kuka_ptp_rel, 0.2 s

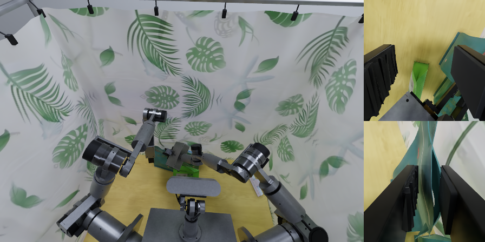R joints 65 112 95 71 -61 -12 40, 422 149 206, 49 61 -62, 87 -35 35, 18. L joints -105 106 107 -94 157 84 -108, 338 214 300, -14 4 -99, 97 22 -13, 50. Camera -109 22 1135, 65 4 -76, 7 -100 1

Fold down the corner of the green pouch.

R: PTP_REL {A1 0.74, A2 -0.22, A3 0.16, A4 0.86, A5 -0.24, A6 -0.32, A7 -0.10}
R: GRIP(18.1)
L: GRIP(49.5)
